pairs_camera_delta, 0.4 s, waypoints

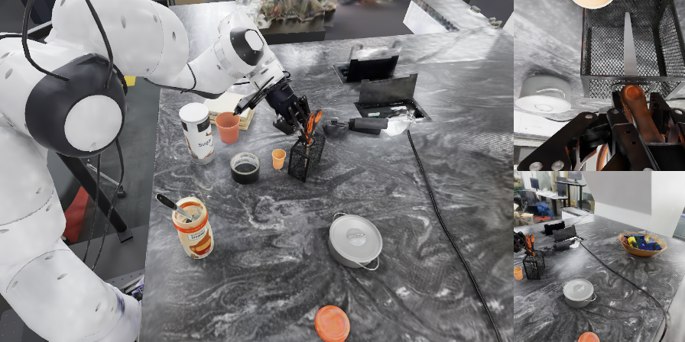R 134 -99 808, 58 76 29, 57 -63 52, 31. Camera 697, 0 -63 -78

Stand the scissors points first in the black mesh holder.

position x=-1 y=-1 z=-4 rotation rx=+0.2 ry=+0.0 rz=-0.1 grip=-31
